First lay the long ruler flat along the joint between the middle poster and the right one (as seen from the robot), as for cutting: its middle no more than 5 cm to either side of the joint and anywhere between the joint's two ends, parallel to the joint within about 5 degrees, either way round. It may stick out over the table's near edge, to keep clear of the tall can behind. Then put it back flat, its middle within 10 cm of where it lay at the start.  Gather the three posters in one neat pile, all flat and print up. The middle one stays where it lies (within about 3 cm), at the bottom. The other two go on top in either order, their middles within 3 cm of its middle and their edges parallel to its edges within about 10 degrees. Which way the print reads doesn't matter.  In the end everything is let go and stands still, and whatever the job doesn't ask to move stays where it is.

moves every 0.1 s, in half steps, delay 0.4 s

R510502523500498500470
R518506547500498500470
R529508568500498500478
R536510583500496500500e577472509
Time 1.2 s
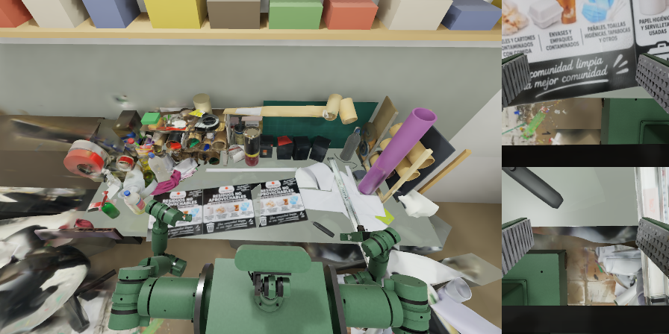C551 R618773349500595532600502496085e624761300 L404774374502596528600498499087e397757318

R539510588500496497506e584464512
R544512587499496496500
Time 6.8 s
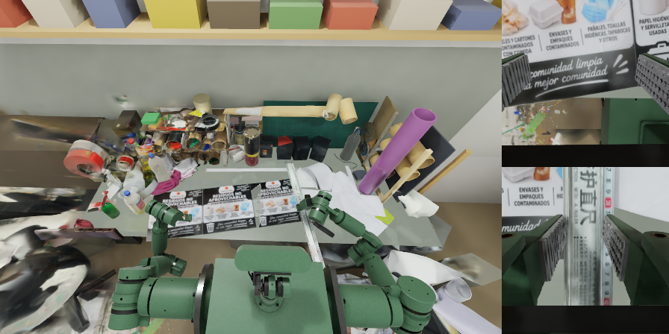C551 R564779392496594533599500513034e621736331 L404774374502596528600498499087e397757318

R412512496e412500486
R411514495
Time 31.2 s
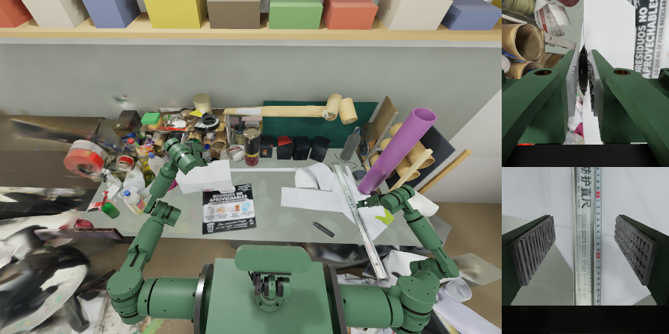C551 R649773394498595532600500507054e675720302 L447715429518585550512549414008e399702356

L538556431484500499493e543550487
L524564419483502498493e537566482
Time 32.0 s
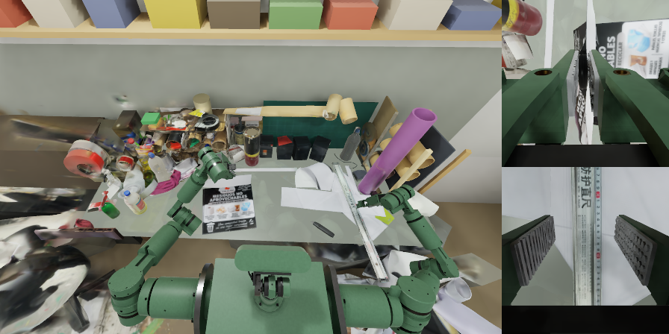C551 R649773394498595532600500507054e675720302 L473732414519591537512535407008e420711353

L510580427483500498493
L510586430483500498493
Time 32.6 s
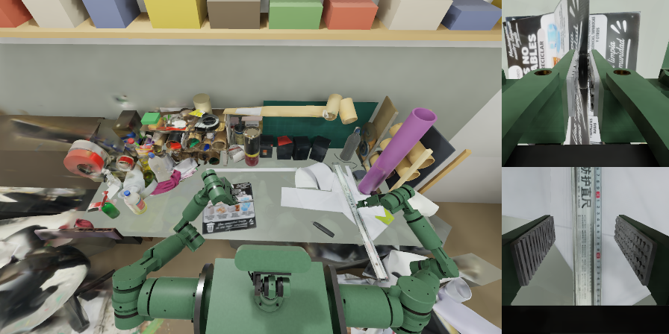C551 R649773394498595532600500507054e675720302 L477756388522596520513517402008e423732343

L502586466490500500493
L502580473490500500493
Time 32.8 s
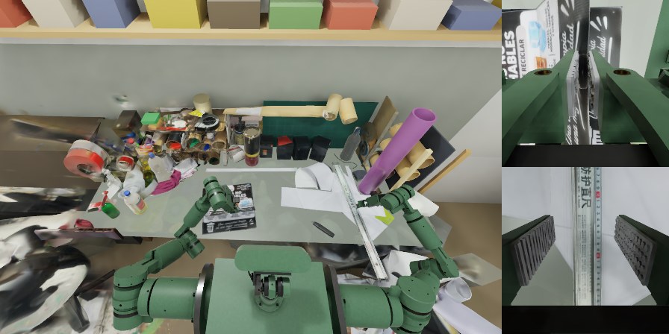C551 R649773394498595532600500507054e675720302 L478765381523596514513511401008e422739338

L500572477490500500493
L499556486
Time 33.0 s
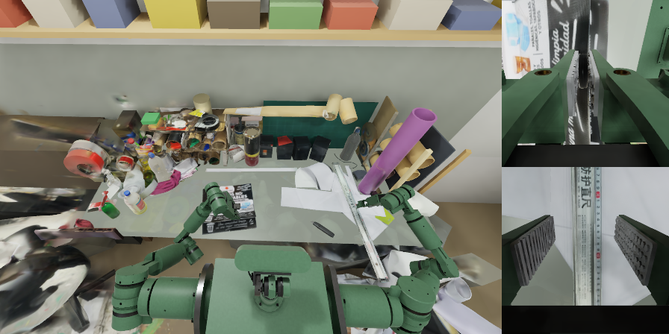C551 R649773394498595532600500507054e675720302 L479775377524597510513507401008e420744334

L499540496
L499520498
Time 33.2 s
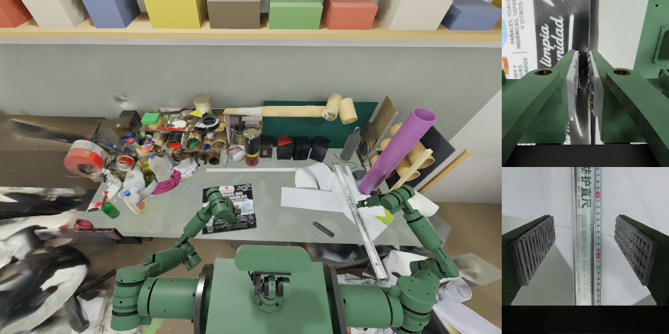C551 R649773394498595532600500507054e675720302 L479784374524597506513503401008e418749330

L499506498
hold
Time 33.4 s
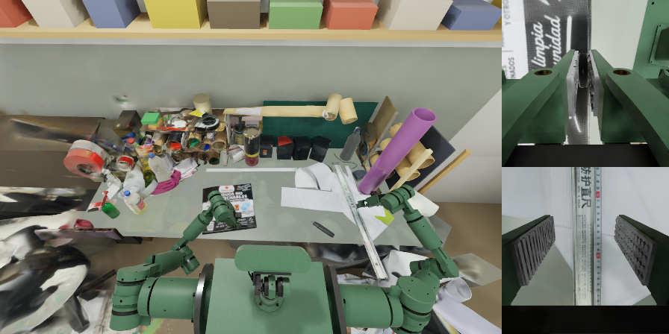C551 R649773394498595532600500507054e675720302 L479791372524597503513500401008e417752327

hold
L500500500500500500533
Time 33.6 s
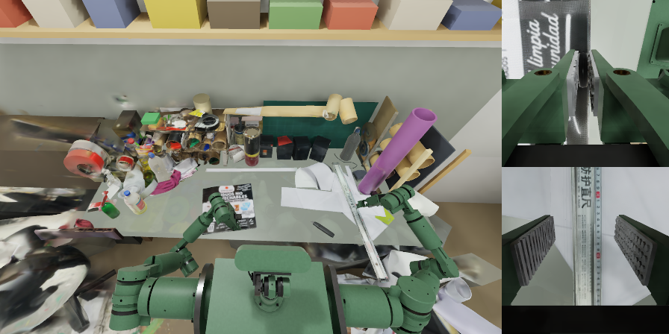C551 R649773394498595532600500507054e675720302 L479794371524597503513500401008e416753326

L500500500500500500533
L500498500500500500528
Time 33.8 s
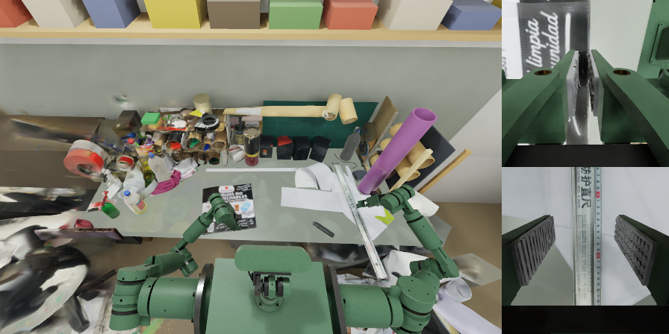C551 R649773394498595532600500507054e675720302 L479794371524597503513500401008e416753326

L500498500500500500509
L500476500
L499452498
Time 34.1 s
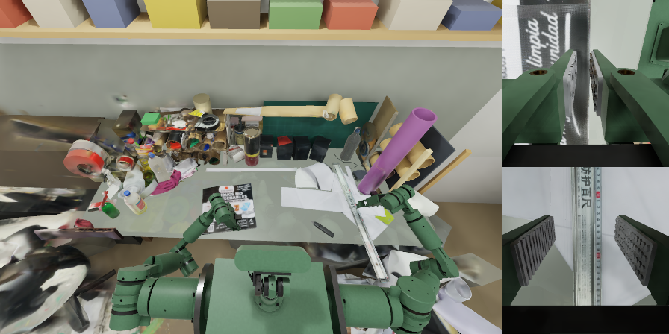C551 R649773394498595532600500507054e675720302 L479794371524597503513500401021e416753326

L490442490
L478438481
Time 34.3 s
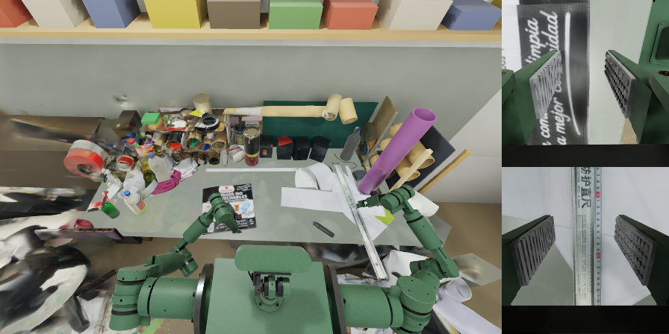C551 R649773394498595532600500507054e675720302 L479794371524597503513500401040e416753326

L466446468
L455454457
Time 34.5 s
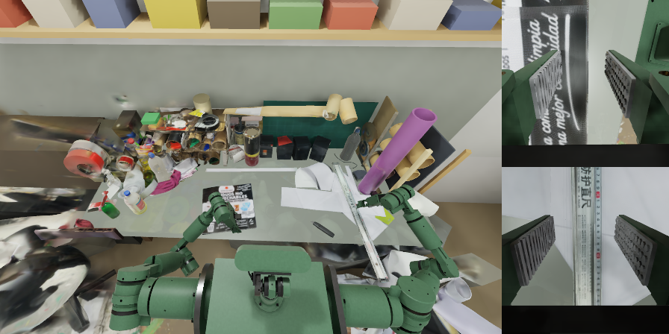C551 R649773394498595532600500507054e675720302 L479791371524597502513499401040e417752327

L451460455
L451460455
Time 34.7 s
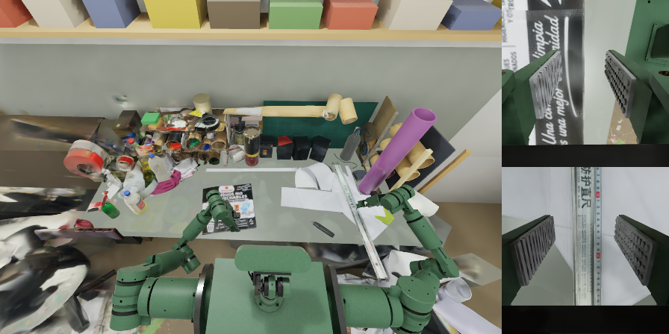C551 R649773394498595532600500507054e675720302 L477785369524597502513499401040e418751328

L460464460
L467470467
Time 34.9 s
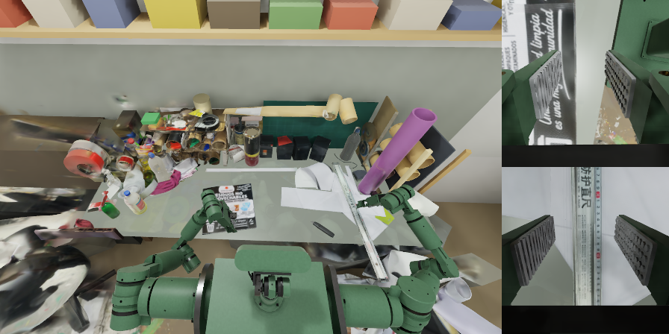C551 R649773394498595532600500507054e675720302 L473779365524597503513500401040e418750328

L484486485e486496505
L498496497e482496506
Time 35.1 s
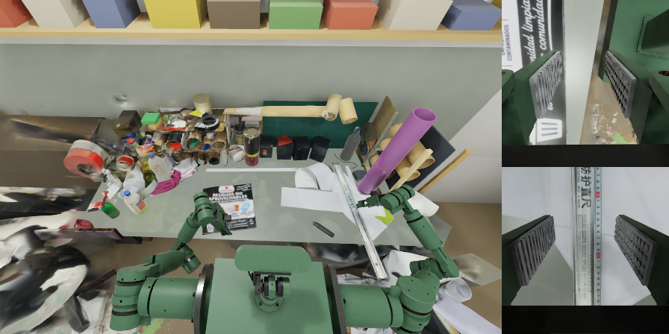C551 R649773394498595532600500507054e675720302 L467774360524597503513500401040e418751328

hold
hold
